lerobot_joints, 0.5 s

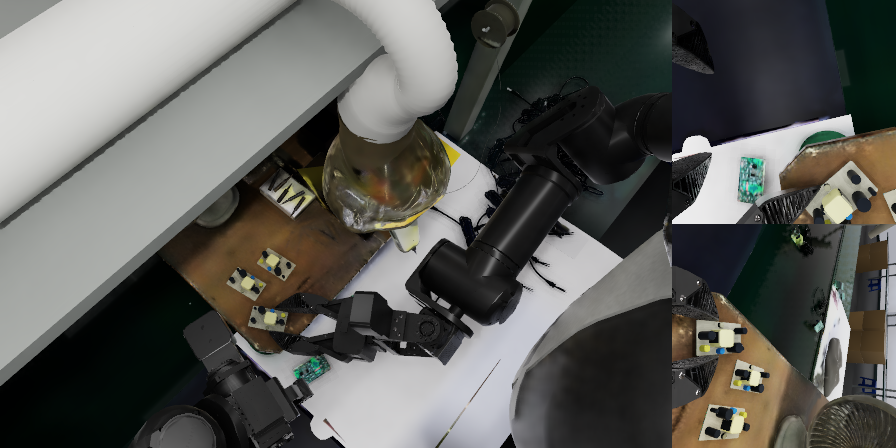R joints -43 -16 102 -99 -55 -2 -59, 368 172 95, 78 48 -40, 53 -85 0, 33. L joints 92 106 64 -122 133 40 54, 276 275 81, 3 -1 -100, -20 -98 0, 75. Camera 191 226 855, 27 -29 -92, -73 -69 0
{"right_j1.pos": -42.9, "right_j2.pos": -16.4, "right_j3.pos": 101.9, "right_j4.pos": -99.1, "right_j5.pos": -54.8, "right_j6.pos": -2.0, "right_j7.pos": -59.3, "right_grip.pos": 36, "left_j1.pos": 91.7, "left_j2.pos": 106.1, "left_j3.pos": 63.8, "left_j4.pos": -122.1, "left_j5.pos": 133.2, "left_j6.pos": 40.0, "left_j7.pos": 53.9, "left_grip.pos": 81}

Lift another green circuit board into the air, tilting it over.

{"right_j1.pos": -43.4, "right_j2.pos": -18.4, "right_j3.pos": 101.7, "right_j4.pos": -103.3, "right_j5.pos": -55.4, "right_j6.pos": -1.5, "right_j7.pos": -60.3, "right_grip.pos": 48, "left_j1.pos": 91.7, "left_j2.pos": 106.1, "left_j3.pos": 63.8, "left_j4.pos": -122.1, "left_j5.pos": 133.1, "left_j6.pos": 40.0, "left_j7.pos": 53.9, "left_grip.pos": 82}
